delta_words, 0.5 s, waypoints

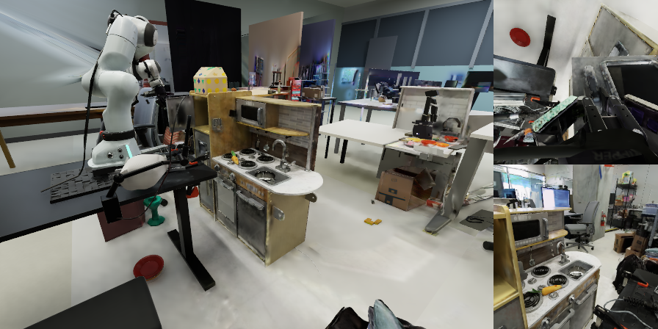R -546 251 1607, 39 90 -21, 52 -3 85, 20. Camera 590, 0 38 93, 100 0 0

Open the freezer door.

R left 22 away 16 tipnear 1 cw 8 tipleft 2 close 20
